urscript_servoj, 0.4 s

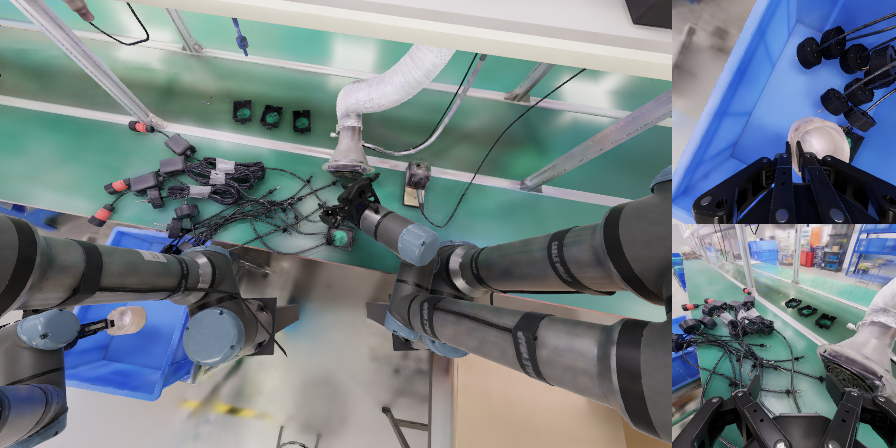R joints -21 -83 -163 29 68 15, 353 0 176, 62 56 -55, 67 -74 0, 88. L joints 22 -99 -136 -36 82 94, 14 682 12, 12 4 -99, 30 -95 0, 10. Camera 72 2 769, 31 -2 -95, -3 -100 2
servoj([-0.3705, -1.4404, -2.8371, 0.5063, 1.1852, 0.2627]) # right
rq_move(0) # right
servoj([0.3786, -1.7241, -2.3739, -0.6250, 1.4386, 1.6400]) # left
rq_move(225) # left

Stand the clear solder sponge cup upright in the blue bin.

servoj([0.3971, -2.0608, -2.4070, -0.2566, 1.4389, 1.6508]) # left
rq_move(255) # left
